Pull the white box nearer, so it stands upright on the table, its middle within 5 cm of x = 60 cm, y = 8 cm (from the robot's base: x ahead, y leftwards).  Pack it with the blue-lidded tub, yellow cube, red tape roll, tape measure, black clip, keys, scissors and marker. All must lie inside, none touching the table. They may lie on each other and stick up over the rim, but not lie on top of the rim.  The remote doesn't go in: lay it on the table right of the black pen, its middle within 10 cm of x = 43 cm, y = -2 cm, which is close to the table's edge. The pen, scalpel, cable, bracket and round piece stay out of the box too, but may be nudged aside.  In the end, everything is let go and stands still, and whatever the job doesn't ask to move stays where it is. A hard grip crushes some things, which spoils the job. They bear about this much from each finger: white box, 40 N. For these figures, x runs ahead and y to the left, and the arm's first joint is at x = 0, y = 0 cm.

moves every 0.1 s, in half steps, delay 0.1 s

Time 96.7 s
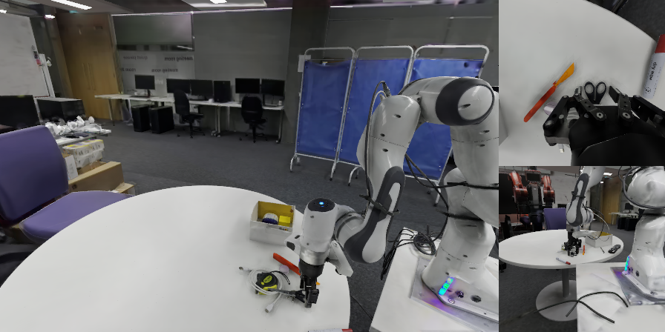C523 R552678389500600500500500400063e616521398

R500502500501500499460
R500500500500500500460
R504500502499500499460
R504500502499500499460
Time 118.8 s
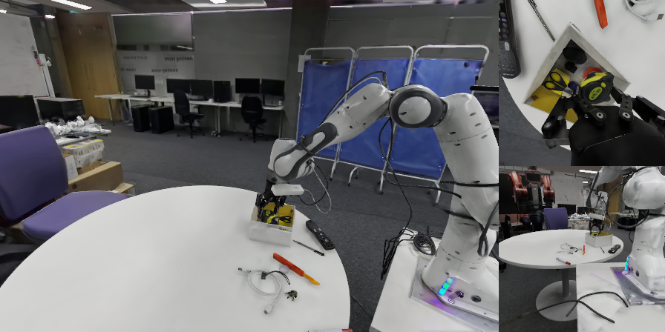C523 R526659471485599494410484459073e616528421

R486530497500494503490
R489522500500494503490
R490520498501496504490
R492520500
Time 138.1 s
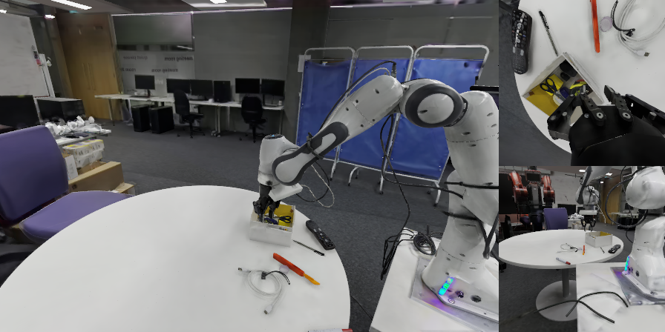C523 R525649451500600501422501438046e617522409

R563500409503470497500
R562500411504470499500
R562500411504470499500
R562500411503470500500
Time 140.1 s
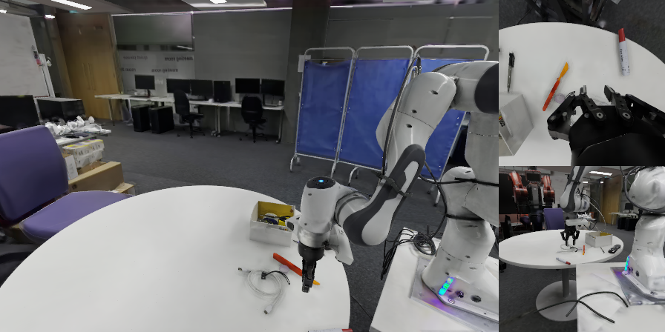C523 R550661382501600499481499402046e629512392

R550502424503470503500
R547502430503472503500
R545502440504476502500
R539500454504478502500
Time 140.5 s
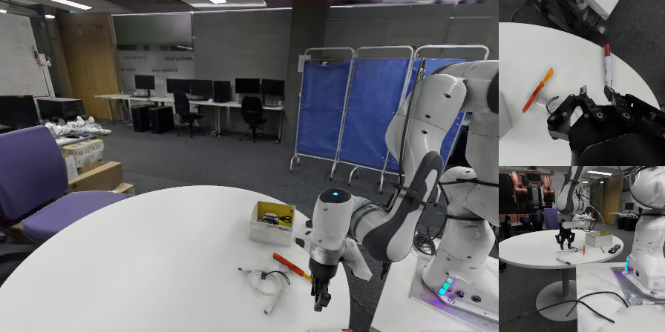C523 R555662371501600499493499400046e629512389

R529496473504486502500
R525496480504488502500
R523498484504490502500
R523498484504490502500
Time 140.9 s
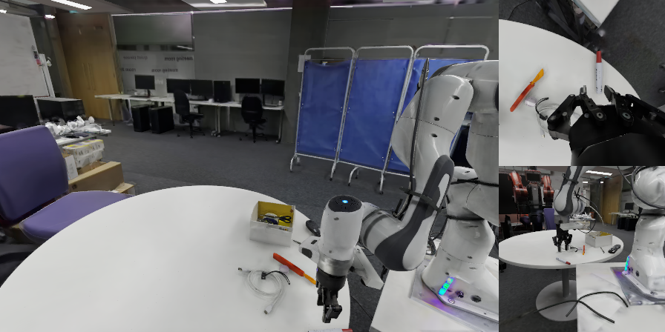C523 R557663364501600499502499400046e630512387

R523498484501492501500
R523500487501492501500
R522500488501492501500
R522500488503492500500
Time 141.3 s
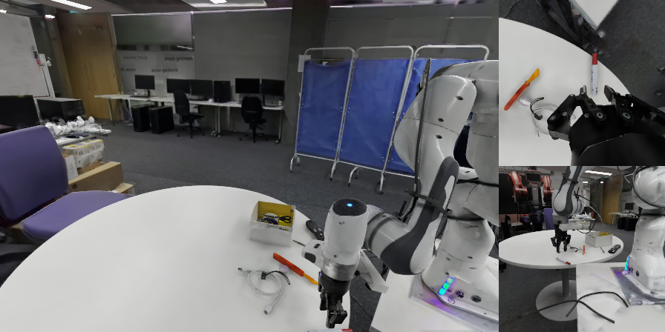C523 R559663361500600499505499400046e630512387

R522500488503492500500
R519500494504494502500
R517500498504496502500
R514500503
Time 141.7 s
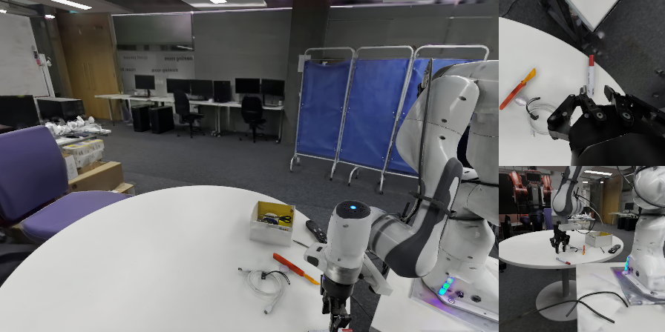C523 R560663359501600499508499400046e630512386

R514500506
R512500508
R512500508
R511498506
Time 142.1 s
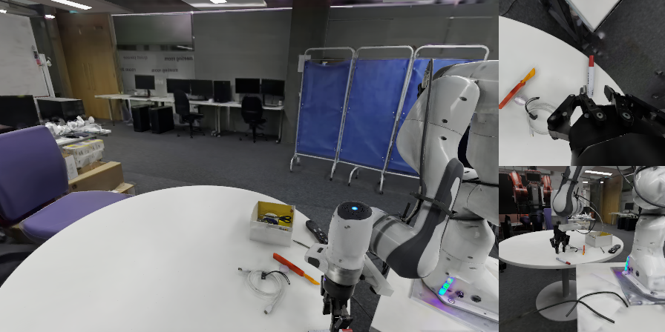C523 R560664359500600499509499400046e630512386

R508496506
R506494503
R503492503
R501494501
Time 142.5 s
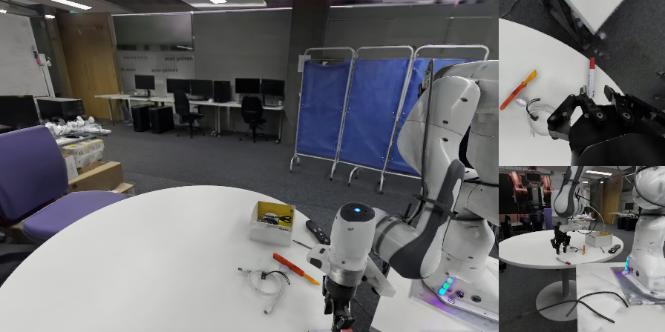C523 R561664359500600500508500400046e631512386

R501494501
hold
hold
hold
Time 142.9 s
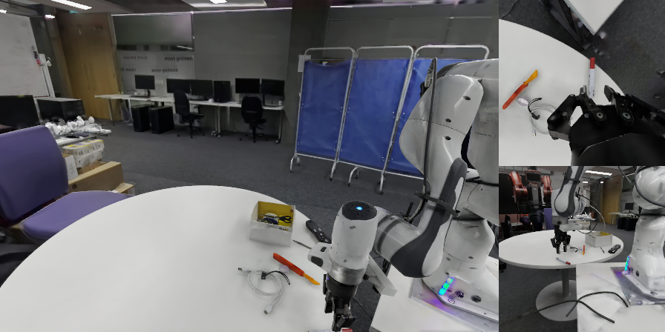C523 R561663359499600500508500400046e631511386

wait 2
R500522500
R499542501
R499556501
R497568497
R495568494
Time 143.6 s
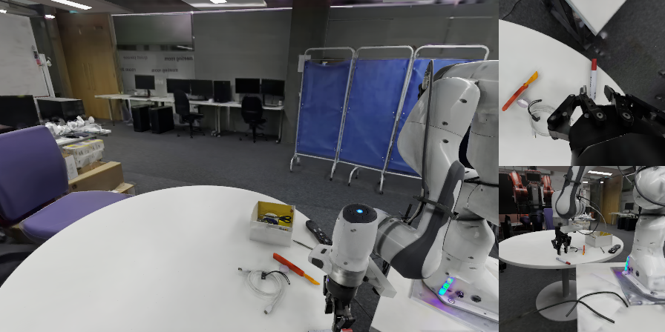C523 R562666360499600501508501400046e630512385

R493564493
R488554492
R485546492
R482538492
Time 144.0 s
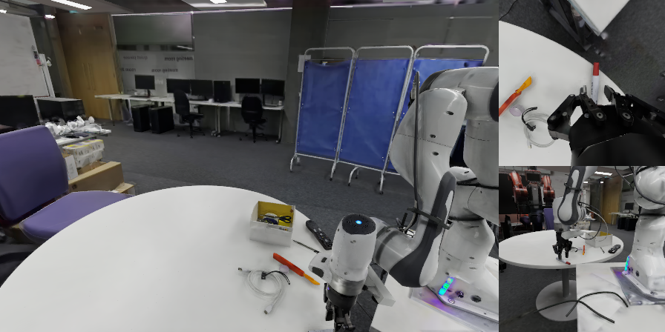C523 R564674360500600501508501400046e624516384

R482532492
R482524492
R483520494
R483518494
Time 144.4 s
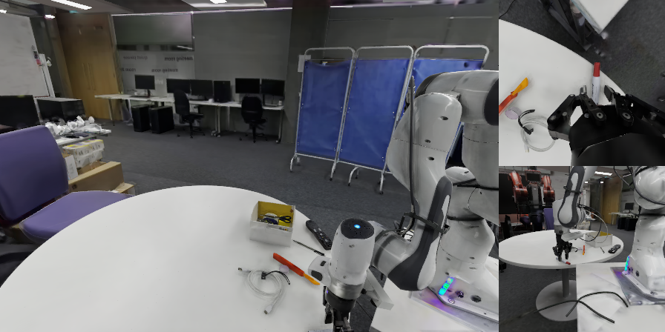C523 R563675360500600501508501400046e622517384

R483516494
R485516492497500500460
R486516494499500499460
R492514497499500499460
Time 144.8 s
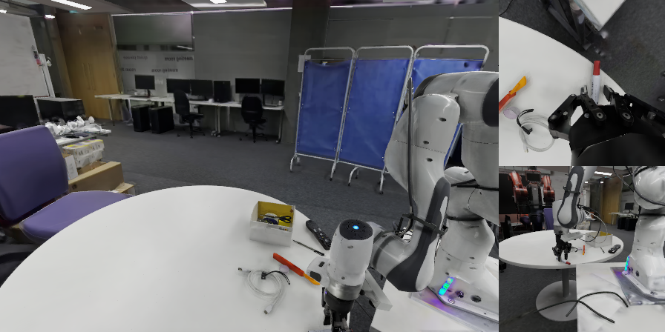C523 R562676360500600501508501400032e621518384

R496508498500500500468
R499502499500498500478
R501500501500498500482
R503500500500500500482
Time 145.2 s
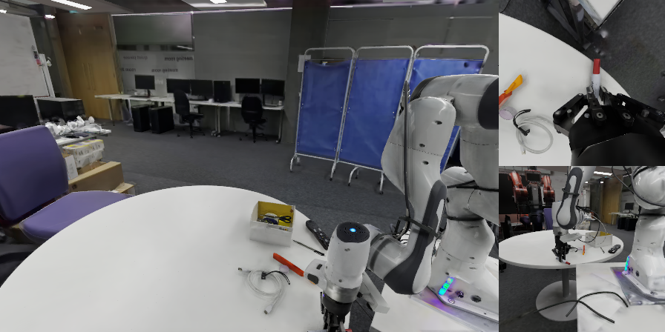C523 R561677359500600500508500400018e621518384

R503500500500500500482
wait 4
R503466500
R503430500
R503396500
R507368505
R512386510
R521418514
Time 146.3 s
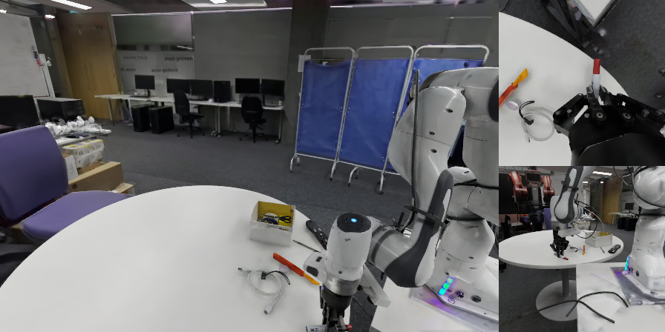C523 R558666358498600500507500400018e626515385

R528452513
R529474511500496494490
R525484510500496494490
R522484509500498494490
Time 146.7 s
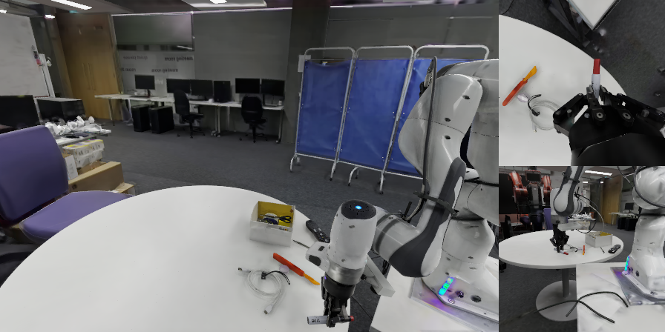C523 R559662359498600500508500400018e632511386

R515482508
R510482505
R506486503
R503494500
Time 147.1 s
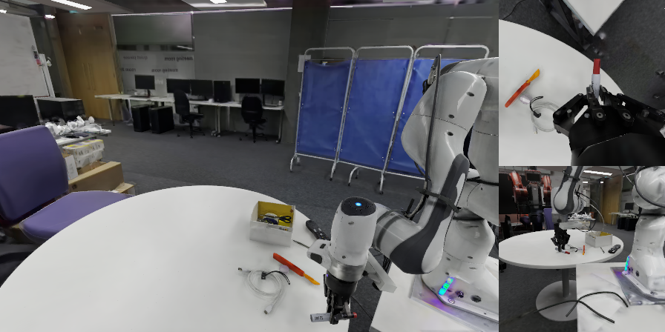C523 R561660360500600500508500400018e634510386

hold
R499504499
R499506499
R496504498
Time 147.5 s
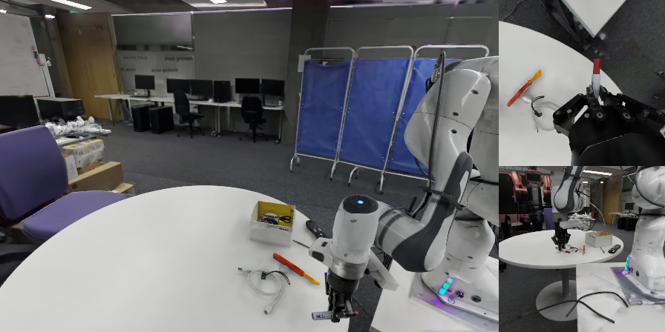C523 R562659360500600501508501400018e635509387

R496504498
R496504498
R496504498
R496504498
R496504498
R487478536500502500490
R480452576500506500490
R475438597500506500490
R476428601501506501490
R480432594501506501490
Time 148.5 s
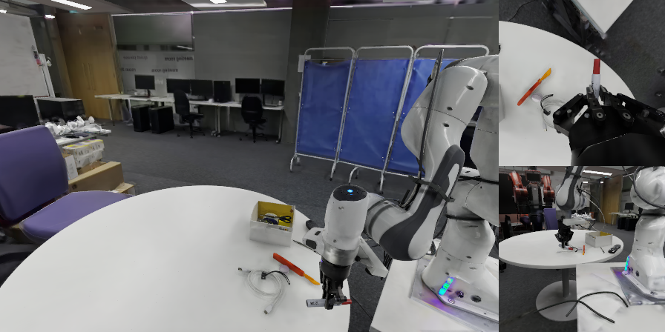C523 R559656369501600500505500400018e637508389

R484442586
R485458584500504500490
R484470586500506500490
R482480590
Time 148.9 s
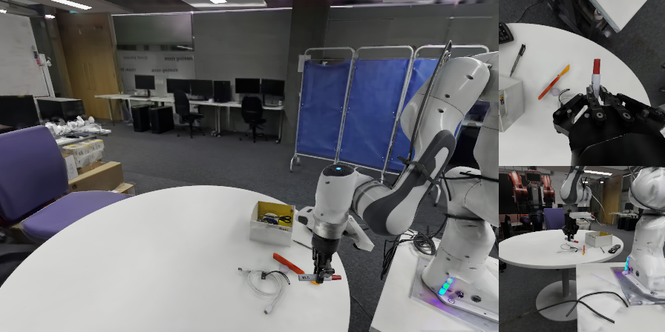C523 R556648384500600500501500400018e642506392

R481486591500506500490
R478488591
R478492591500506500490
R476494590500506500490
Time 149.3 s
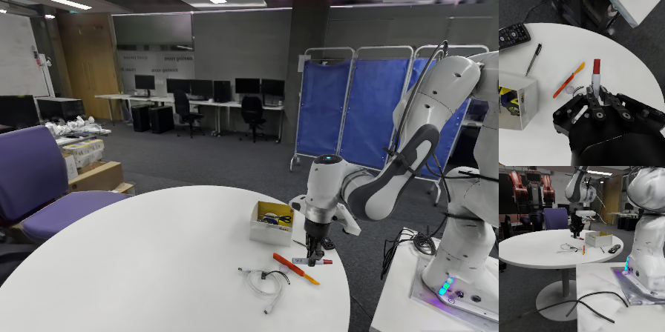C523 R553647399499600500498500400018e642506395

R474498589499506499490
R471502589500506497490
R469504591500506497490
R469504591
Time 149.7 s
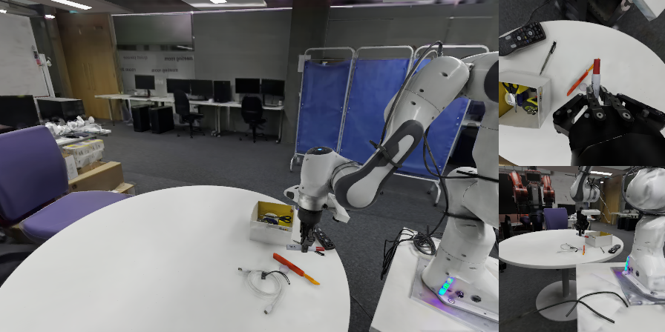C523 R551646412499600500493500400018e641507398

R469504594500506497490
R469504594
R469504594499506499490
R468504592499506499490
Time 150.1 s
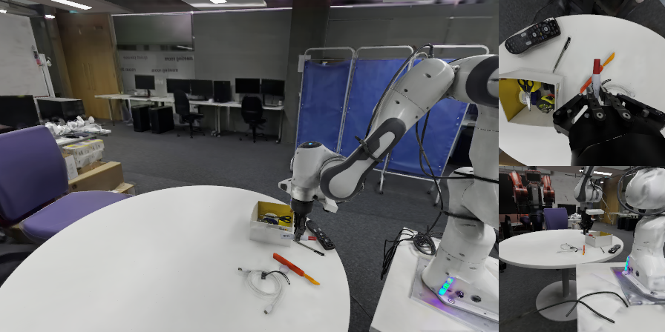C523 R548646426500600500490500401018e637509402

R468504592499506499490
R468504595500506500490
R468504595501506499490
R468506595
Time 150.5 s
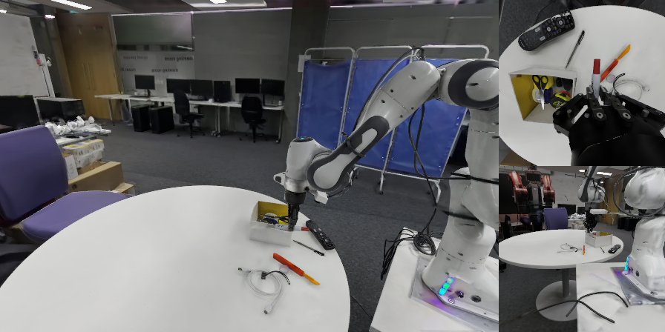C523 R545646440499600500486500401018e633511406

R468506595500504497490
R468506595499506499490
R466506596499506499490
R467506598499506499490
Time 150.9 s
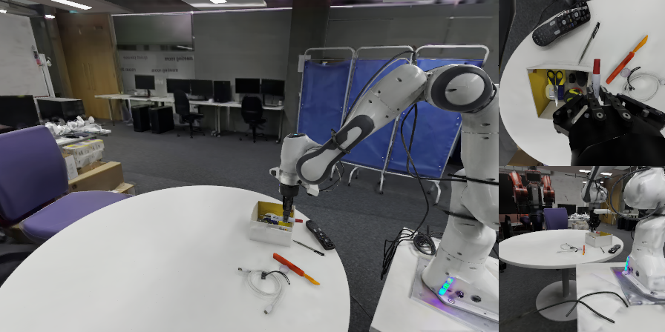C523 R542646452499600500483500401018e630514410

R466504596500506497490
R465506598
R465506598500506497490
R466514596500506500490
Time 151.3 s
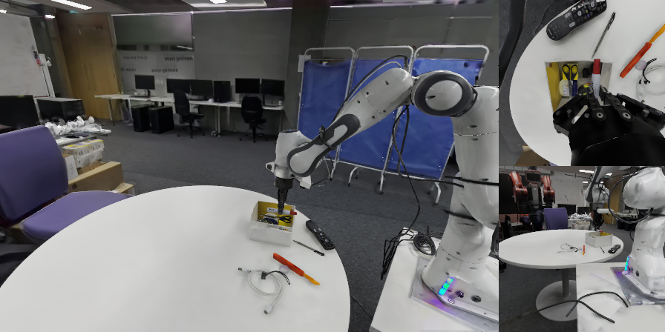C523 R539646468500600500479500402018e625518416

R467522598500508500490
R474522570
R479536551
R483546537
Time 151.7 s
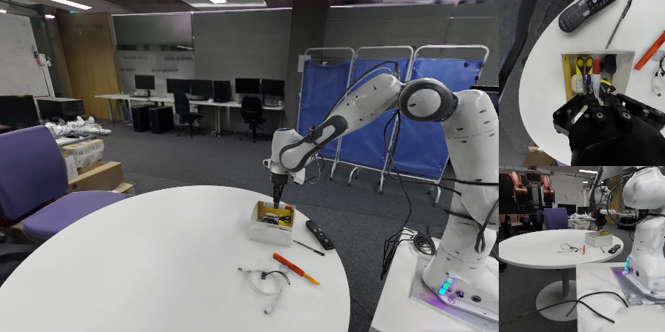C523 R536649479499600500475500403018e621523421

R485550530
R485538525
R486534521
R486530518
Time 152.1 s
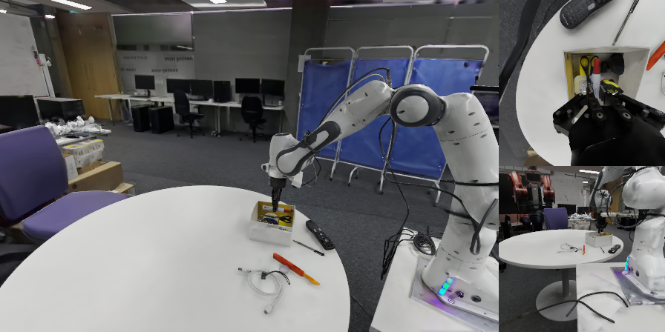C523 R536655481501600499475499403018e618527423

R487528515
R487528515
R487526515
R487526515
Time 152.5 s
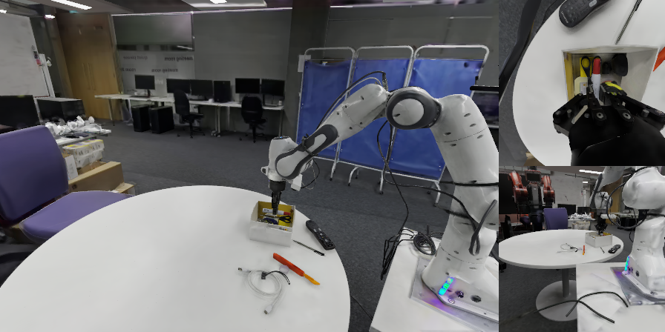C523 R537658481501600498475499403018e617529424

R487524515
R487524515
R485518514503498503514
R485512514503498503510
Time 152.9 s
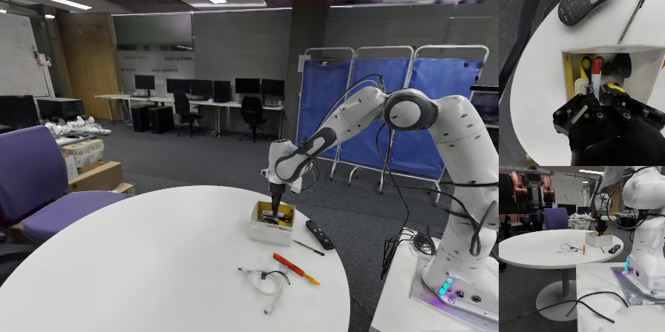C523 R537661482502600498475499403018e616530425

R484508512504498504510
R485504511
R485504511
R488504508
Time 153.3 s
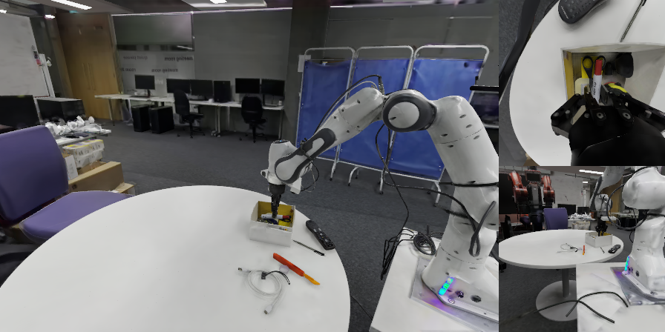C523 R536662482501600499475499403028e615531425

R491504505
R496504504
hold
hold
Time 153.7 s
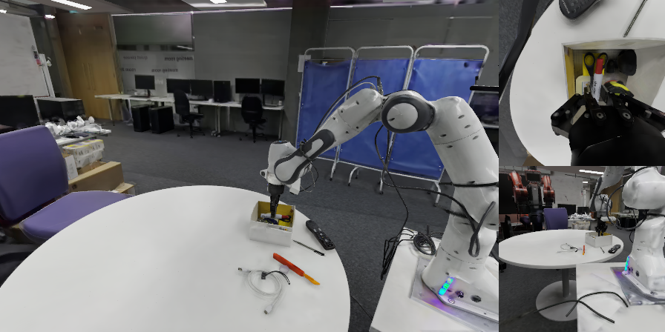C523 R535662483500600500476500403028e615531426

hold
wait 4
R500456497
R500414497
R501386486500510497540
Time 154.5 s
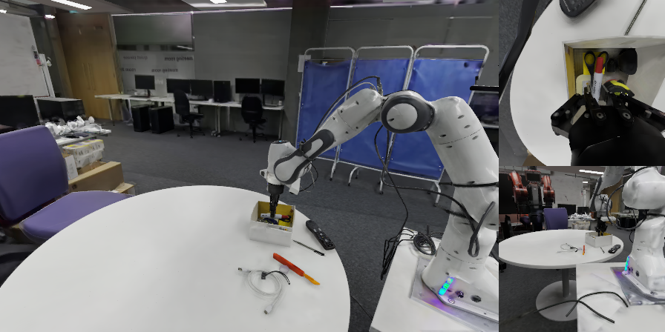C523 R534660484498600501476500403028e616530425

R507368475499518496540
R510370461497532494540
R512378451499542493540
R514388447499548493537
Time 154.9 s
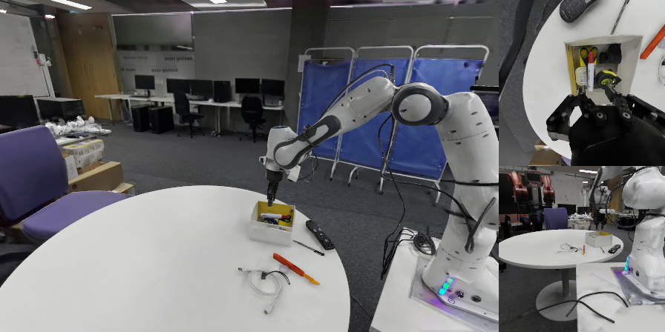C523 R531644482497600500468499405055e620524421

R515392445499552493528
R516394447499554493518
R518394448499554493508
R523424463500540492500
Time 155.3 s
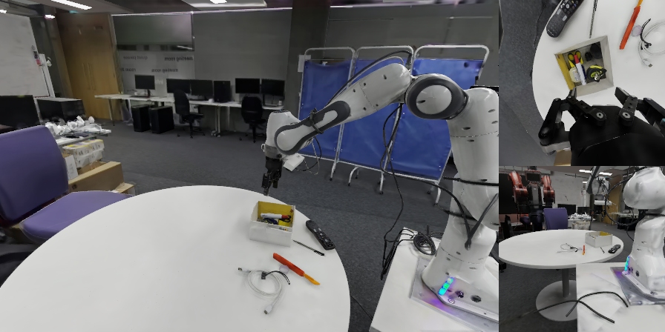C523 R529627474497600500444498417088e625518416

R525452477500524492500
R527480491500514492500
R528494498502510490500
R527498497502508490500
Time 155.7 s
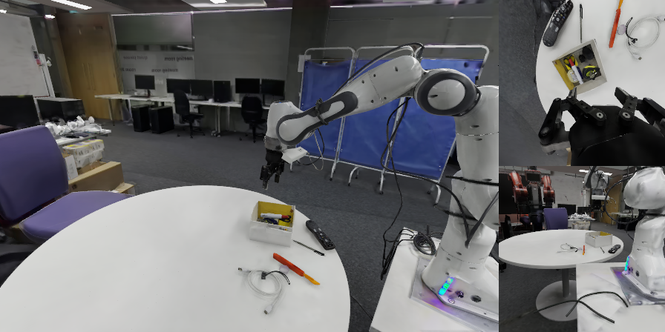C523 R528621472496600499438497421087e627516413

R526498495503508492500
R520496495502506493500
R514496495
R512494495
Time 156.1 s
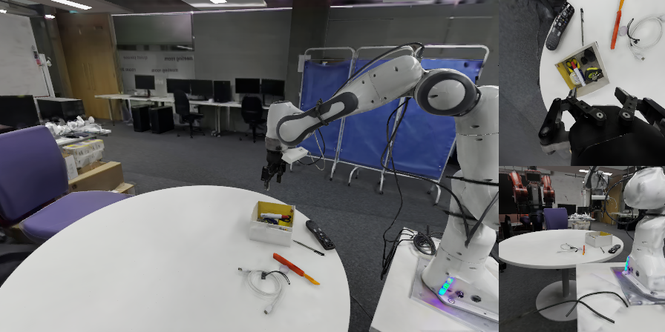C523 R531622472500600500435500424087e628516413

R507494496
R506496497
hold
hold
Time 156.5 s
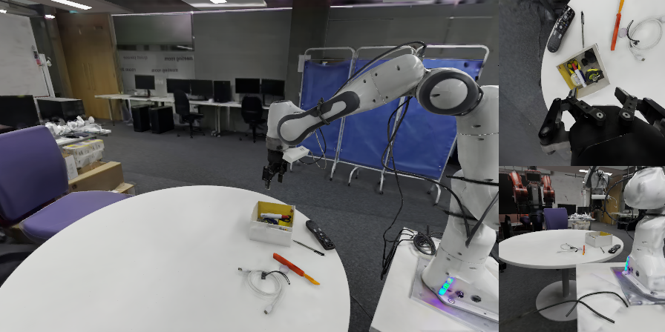C523 R532621471501600500435500424087e628515413

hold
hold
R496502501
R496502501
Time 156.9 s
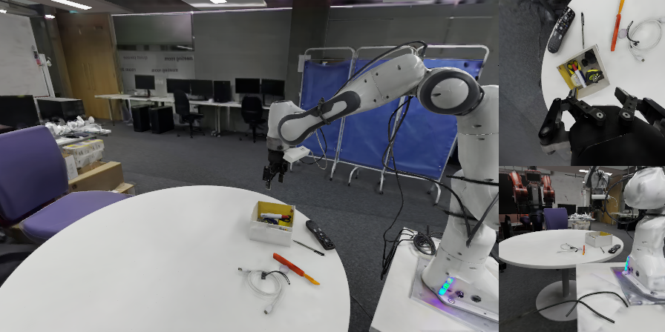C523 R532621471501600500435500424087e628515412

R496502501
R496502501
R497502503
R497502503
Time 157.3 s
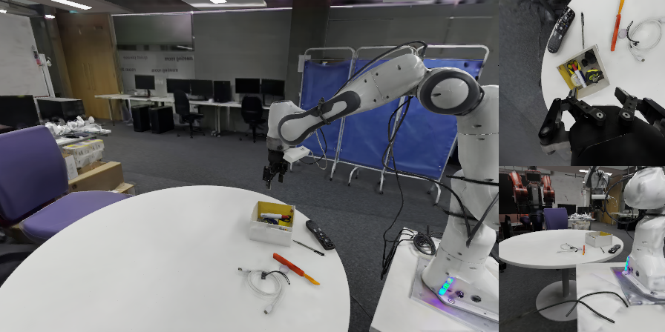C523 R532621471501600500435500424087e628515412

R497502503
R497502503
R497502503
R497502503
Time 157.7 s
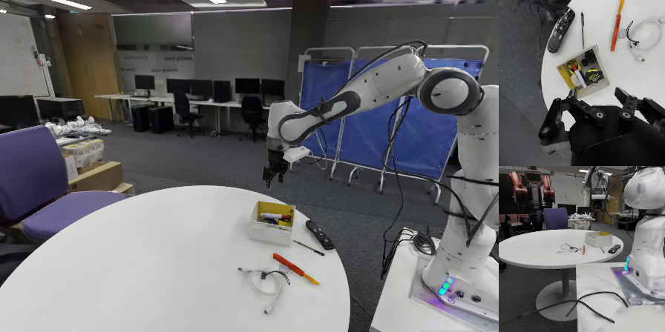C523 R532621471501600500435500424087e628515412

R497502503
R497502503
R497502503
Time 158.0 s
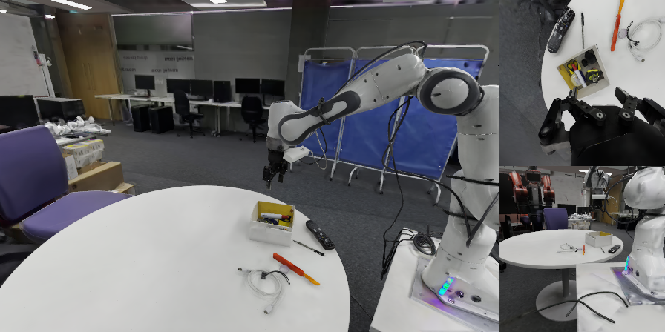C523 R532621471501600500435500424087e628515412

R497502503
R497502503
R497502503
done
